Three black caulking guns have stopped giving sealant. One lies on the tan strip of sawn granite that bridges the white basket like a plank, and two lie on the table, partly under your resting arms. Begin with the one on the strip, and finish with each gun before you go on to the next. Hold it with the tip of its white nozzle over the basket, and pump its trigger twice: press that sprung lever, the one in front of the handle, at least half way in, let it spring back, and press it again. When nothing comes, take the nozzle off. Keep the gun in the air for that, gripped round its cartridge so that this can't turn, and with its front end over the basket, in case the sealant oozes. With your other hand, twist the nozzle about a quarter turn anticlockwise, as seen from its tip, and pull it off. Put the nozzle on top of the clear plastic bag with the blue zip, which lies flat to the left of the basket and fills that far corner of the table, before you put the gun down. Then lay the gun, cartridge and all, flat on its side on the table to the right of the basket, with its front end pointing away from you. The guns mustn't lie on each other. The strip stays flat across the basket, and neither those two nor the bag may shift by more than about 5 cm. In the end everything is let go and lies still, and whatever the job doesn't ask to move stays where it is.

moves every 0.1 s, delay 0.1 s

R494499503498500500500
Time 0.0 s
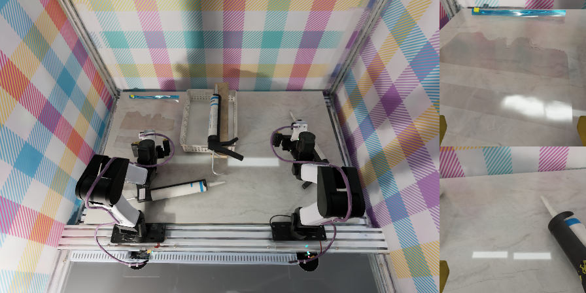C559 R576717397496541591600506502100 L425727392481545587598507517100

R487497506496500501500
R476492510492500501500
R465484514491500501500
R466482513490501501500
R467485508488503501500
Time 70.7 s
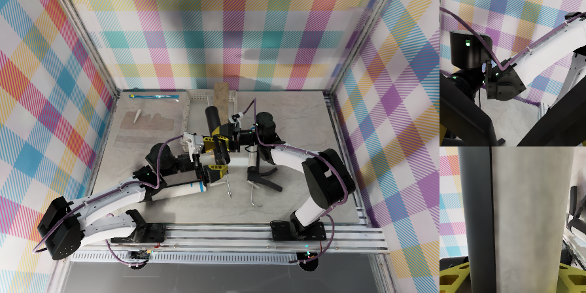C559 R496684367400507497507600496049 L505667341598497520519475405099

L477504488505503501500
L466506489504502502500
L460511489502502503500
L471516490500503505500
R501499502503499498490 L479520492500503506500
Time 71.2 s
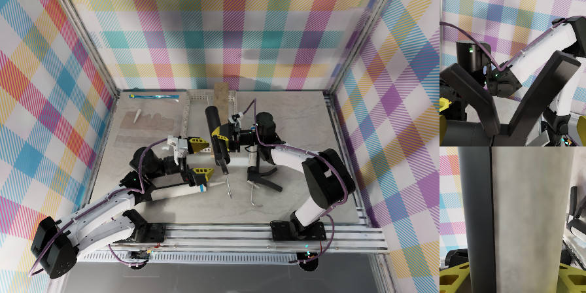C559 R496684367400507497507600496049 L494664338598492520518481403099

R502499505506499496490 L484523497500503507500
R505498509511499493490 L484526506504501509500
R507494512515498491490 L486524512508501509500
R510487513520497490490 L489523514511501509500
R512485510522495489490 L490522516513501509500
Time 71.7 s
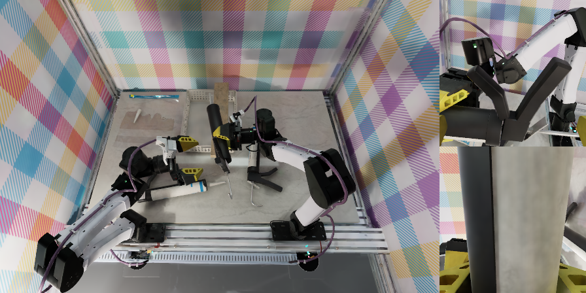C559 R497686370401514499514599507049 L486667341598495521520489403099

R515486505523494487490 L490520518515501509500
R516488501522493486490 L489514519518501508500
R517490499521492485490 L489509519520501507500
R518491498520492485490 L489504519521502506500
R518492498519491485490 L490501520522502506500
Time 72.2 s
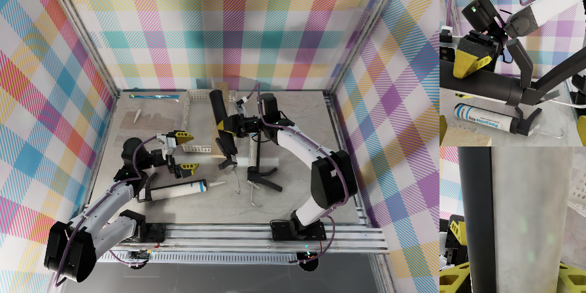C559 R502681376404529503528588539049 L481675350597502523523504403099

R518496498517490484490 L490499520522501506500
R517500499515490484490 L491500520522501506500
R516506501513489483490 L492501521521501506500
R516512503511489483490 L492502522520501506500
R517514504510489482490 L492503522520501506500
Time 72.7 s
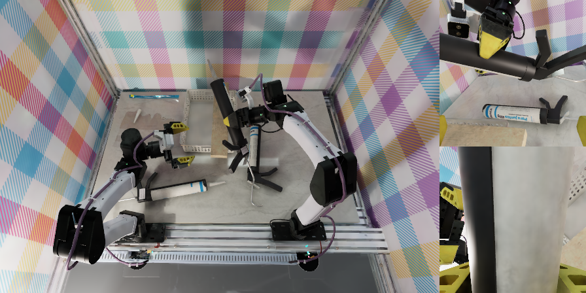C559 R509676382412547510540560570049 L477677361597504525523528407099

R517513504510489483490 L492503522520501506500
R517511504510489483490 L492504522519501506500
R516509505510488484490 L492504523518500506500
R516510507510488484490 L491505523518500506500
R517510508510488484490 L491505523518500506500
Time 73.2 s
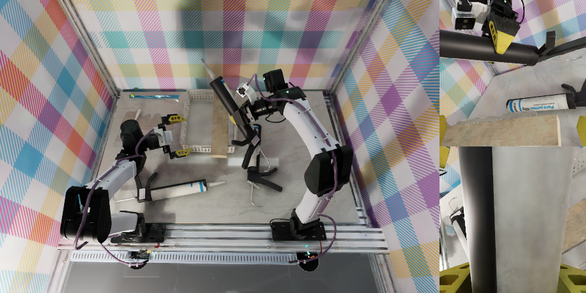C559 R515677389423562516542530585049 L473678370596505527522548415099

R517511508509488484490 L491506523517501506500
R517512509509488484490 L490507522517501506500
R516512510510488485490 L490507522516501506500
R515513512510488485490 L489508522516500505460
R514513514510488485490 L490508522516500505460
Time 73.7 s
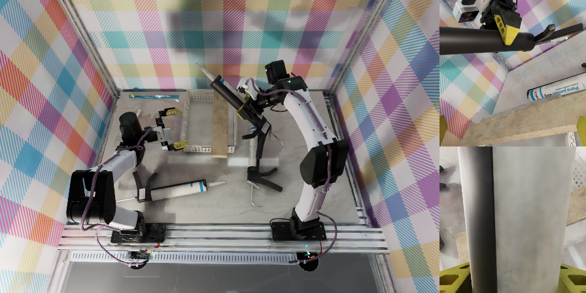C559 R522678398435571525535499594049 L469681380595505530520565426081

R512512517511488485490 L490508523516500505479
R511513518512488485490 L490507523516500506500
R509515520512488485490 L489506523517500506500
R507516523513488486490 L489508523516500506500
R504516528514487486490 L490510523515501506500
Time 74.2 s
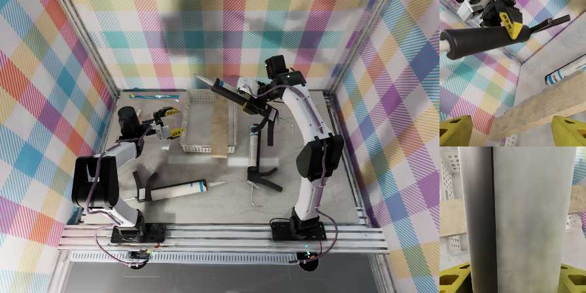C559 R526681407445576533520473594049 L465683389594505533516580442060

R502516532516487486490 L491510524515501506500
R499516536517487486490 L492510524515500506500
R497517538518487486490 L492510525515500505500
R493518538518487486490 L493511524514500505500
R491517536517488487490 L493510523513500505500
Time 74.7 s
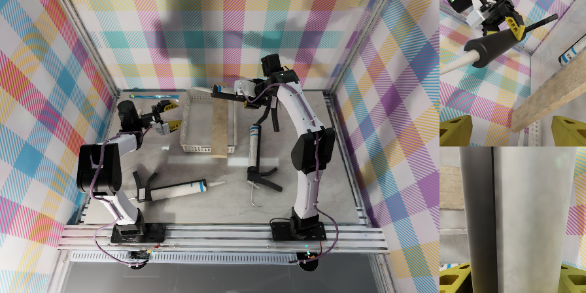C559 R527688419452577541502454589049 L463685398594504534512589457060

R491513529514490490490 L495509518511500504500
R489510524512491491490 L496508515509500504500
R487506520511492493490 L497509513507500503500
R487505518510493494490 L497509512505500503500
R487505516508494495490 L496510511504500503500
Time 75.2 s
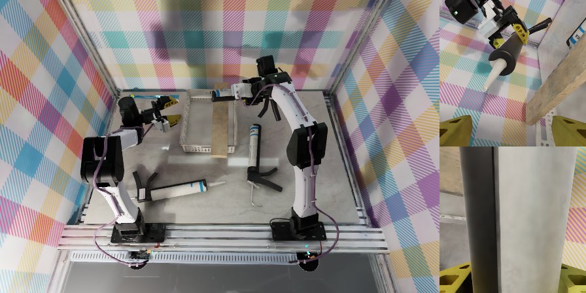C559 R526694428457576548487442580049 L461686404594503535508595470060

R489505514507495495490 L496510509502500502500
R490505512505496496490 L497510508501500502500
R491504512505497496490 L497511508500500502500
R490503512505497497490 L498510508500500502500
R490503512506496497490 L498511508500500501500
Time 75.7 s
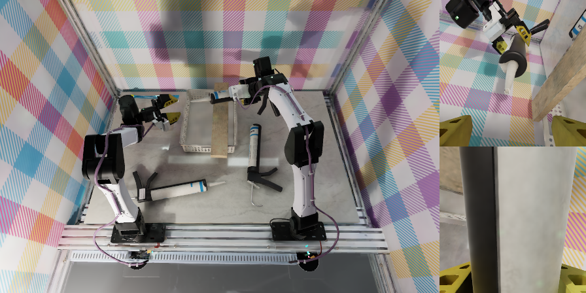C559 R525697432459575552480437575049 L461686407593503536506597478060

R490502510505497498490 L498513506
R491500508503498498490 L498512505
R491501506 L498510504497500501500
R492502504 L498508503
R493502503 L498508503497500501500
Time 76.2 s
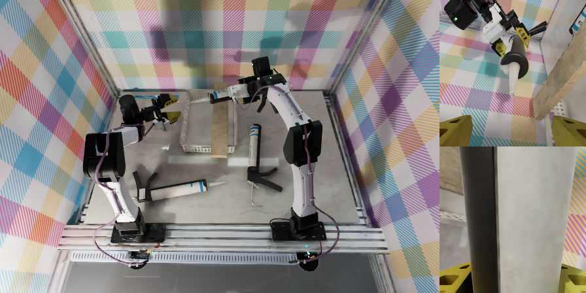C559 R524697434459574554478435572049 L461687407593502536505598479060

R493501502 L498510503496500500500
R494502501 L498510502495500500500
R496502499 L499509501495500500500
R499503498 L500505500497500500500
R502502498
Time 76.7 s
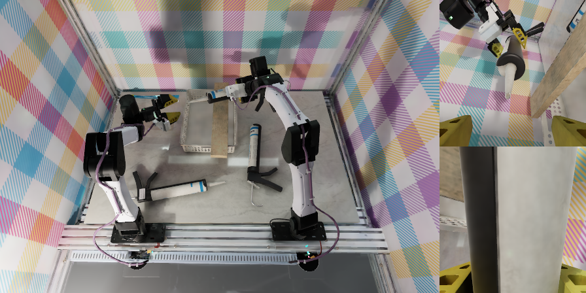C559 R522697435459573554476434571049 L460689408593504536505597477060

R503502498
R502501498
R502501499
hold
hold
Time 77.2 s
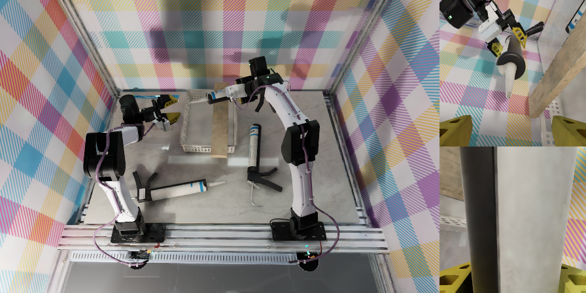C559 R522697435459574553476435572049 L460689408593504536505597476060

hold
L512499507500499501500
L524499514
L535501519
L544504520
L542506519497497501500
L528504517497495501500
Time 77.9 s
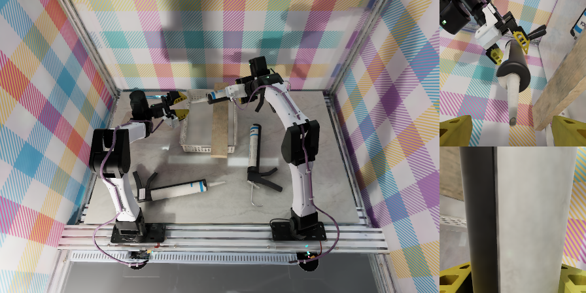C559 R522697435459574553476435572049 L473689413595504532503597478060

L521503515498495501476
L518503514498495500476
L519504513498496500487
L519504511498496500500
L517502510498496500500
